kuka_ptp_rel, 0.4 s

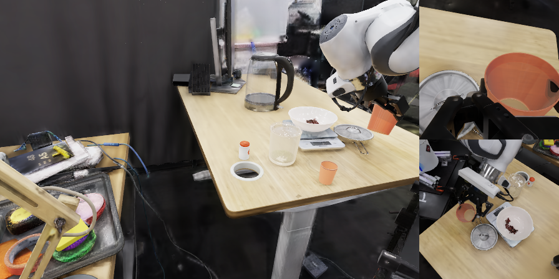R joints -14 14 -8 -141 -59 128 -42, 340 -292 128, -35 -63 -69, -92 38 12, 71. Camera 207 528 411, 65 -58 -48, -67 -74 -2

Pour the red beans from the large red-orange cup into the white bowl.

PTP_REL {A1 3.65, A2 8.28, A3 -0.59, A4 0.79, A5 -6.71, A6 -5.32, A7 14.65}
GRIP(31.3)
